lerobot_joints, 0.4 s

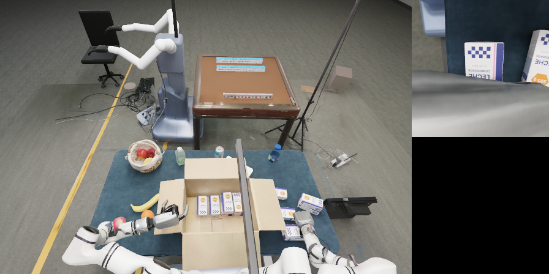R joints -8 -60 37 -123 -30 47 -86, 262 -442 110, -16 7 -98, 99 0 -16, 83, tips -28 80 131, -43 150 141, -39 72 81, -50 83 67, -67 79 58. L joints -29 -54 -5 -87 142 90 64, 320 188 310, 80 -27 -53, -30 -95 4, 87, tips 27 74 134, 48 149 144, 39 75 76, 52 82 65, 66 79 53. Camera -119 77 1277, 66 -3 -75, -3 -100 1
{"right_j1.pos": -8.3, "right_j2.pos": -60.1, "right_j3.pos": 37.3, "right_j4.pos": -123.0, "right_j5.pos": -29.7, "right_j6.pos": 47.1, "right_j7.pos": -85.8, "right_grip.pos": 79, "right_thumb_x.pos": -28.5, "right_thumb_y.pos": 79.6, "right_thumb_z.pos": 130.7, "right_index_x.pos": -42.5, "right_index_y.pos": 149.9, "right_index_z.pos": 141.1, "right_middle_x.pos": -39.5, "right_middle_y.pos": 72.3, "right_middle_z.pos": 81.3, "right_ring_x.pos": -50.4, "right_ring_y.pos": 82.6, "right_ring_z.pos": 66.7, "right_little_x.pos": -66.5, "right_little_y.pos": 78.6, "right_little_z.pos": 58.2, "left_j1.pos": -29.4, "left_j2.pos": -54.0, "left_j3.pos": -5.0, "left_j4.pos": -87.1, "left_j5.pos": 141.6, "left_j6.pos": 89.9, "left_j7.pos": 64.0, "left_grip.pos": 84, "left_thumb_x.pos": 26.6, "left_thumb_y.pos": 73.9, "left_thumb_z.pos": 133.8, "left_index_x.pos": 47.6, "left_index_y.pos": 148.8, "left_index_z.pos": 144.4, "left_middle_x.pos": 38.7, "left_middle_y.pos": 74.5, "left_middle_z.pos": 75.7, "left_ring_x.pos": 52.5, "left_ring_y.pos": 82.2, "left_ring_z.pos": 64.7, "left_little_x.pos": 65.9, "left_little_y.pos": 79.2, "left_little_z.pos": 53.0}

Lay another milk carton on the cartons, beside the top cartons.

{"right_j1.pos": -7.9, "right_j2.pos": -62.2, "right_j3.pos": 36.3, "right_j4.pos": -121.0, "right_j5.pos": -31.1, "right_j6.pos": 47.2, "right_j7.pos": -86.0, "right_grip.pos": 85, "right_thumb_x.pos": -28.4, "right_thumb_y.pos": 79.8, "right_thumb_z.pos": 130.6, "right_index_x.pos": -42.5, "right_index_y.pos": 149.6, "right_index_z.pos": 141.1, "right_middle_x.pos": -39.5, "right_middle_y.pos": 72.3, "right_middle_z.pos": 81.3, "right_ring_x.pos": -50.4, "right_ring_y.pos": 82.6, "right_ring_z.pos": 66.7, "right_little_x.pos": -66.5, "right_little_y.pos": 78.6, "right_little_z.pos": 58.2, "left_j1.pos": -29.4, "left_j2.pos": -54.0, "left_j3.pos": -5.0, "left_j4.pos": -87.1, "left_j5.pos": 141.6, "left_j6.pos": 89.9, "left_j7.pos": 64.0, "left_grip.pos": 90, "left_thumb_x.pos": 26.5, "left_thumb_y.pos": 74.6, "left_thumb_z.pos": 133.4, "left_index_x.pos": 47.6, "left_index_y.pos": 148.7, "left_index_z.pos": 144.4, "left_middle_x.pos": 38.7, "left_middle_y.pos": 74.5, "left_middle_z.pos": 75.7, "left_ring_x.pos": 52.5, "left_ring_y.pos": 82.2, "left_ring_z.pos": 64.7, "left_little_x.pos": 65.9, "left_little_y.pos": 79.2, "left_little_z.pos": 53.0}
